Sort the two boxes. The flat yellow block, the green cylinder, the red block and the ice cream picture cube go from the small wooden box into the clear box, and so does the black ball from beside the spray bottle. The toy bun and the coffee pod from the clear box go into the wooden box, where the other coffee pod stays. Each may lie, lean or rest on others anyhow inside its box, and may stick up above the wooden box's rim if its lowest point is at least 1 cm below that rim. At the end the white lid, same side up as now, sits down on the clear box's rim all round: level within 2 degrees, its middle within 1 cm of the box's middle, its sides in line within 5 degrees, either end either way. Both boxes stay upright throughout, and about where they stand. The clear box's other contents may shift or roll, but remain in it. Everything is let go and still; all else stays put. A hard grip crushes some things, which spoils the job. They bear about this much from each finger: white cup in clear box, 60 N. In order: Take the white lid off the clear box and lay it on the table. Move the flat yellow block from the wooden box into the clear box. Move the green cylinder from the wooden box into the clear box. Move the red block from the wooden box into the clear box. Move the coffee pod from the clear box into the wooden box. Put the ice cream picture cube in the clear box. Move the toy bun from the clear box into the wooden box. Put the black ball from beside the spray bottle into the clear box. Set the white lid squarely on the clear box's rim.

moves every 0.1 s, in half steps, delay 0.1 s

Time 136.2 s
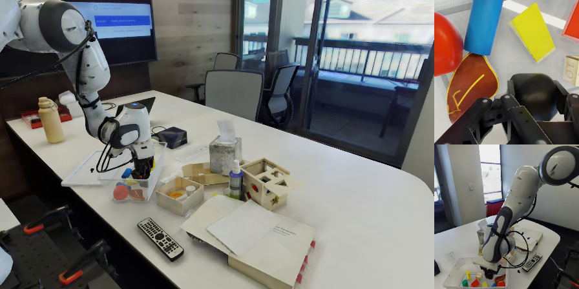C526 R424657484493599514528489595045e403504410

R494472490500500500519
R492434486498498498519
R492398484498496498511
R480362480494494498500
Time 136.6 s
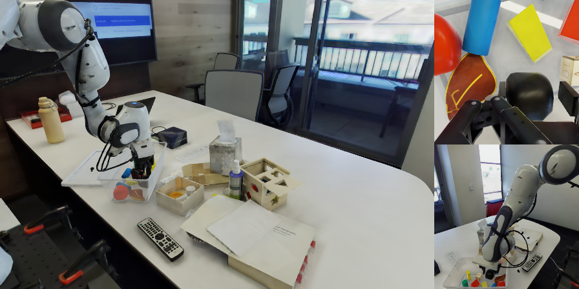C526 R424654485494599515528488595063e402502409

R466340476490490498500
R432348474486488496500
R402364474486490496500
R386408472486494496500
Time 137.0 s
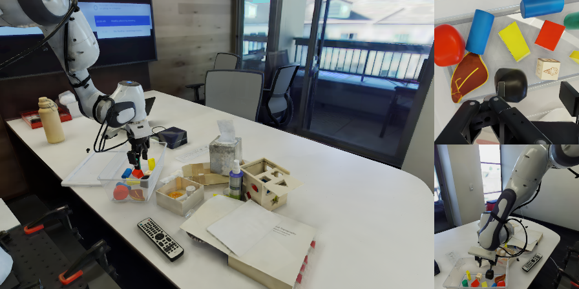C526 R420635488494599514521488597064e397490404

R384446472488496496500
R394474470488498496500
R434488470488502496500
R440492472490502496500
